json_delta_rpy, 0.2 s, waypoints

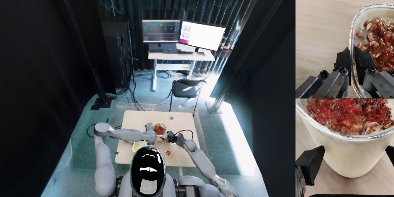R 504 -127 84, 56 66 -50, 77 -64 1, 82. L 533 -14 119, 65 -5 -75, 10 -98 16, 10. Camera -127 -5 1262, 68 3 -73, 5 -100 0

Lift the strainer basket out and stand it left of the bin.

{"right": {"position": {"x": 0.2, "y": 0.8, "z": 0.1}, "rotation": {"roll": 0.1, "pitch": 0.0, "yaw": 0.0}, "grip": 0.83}, "left": {"position": {"x": 0.0, "y": 0.1, "z": 6.1}, "rotation": {"roll": 0.0, "pitch": 0.0, "yaw": -0.1}, "grip": 0.00}}
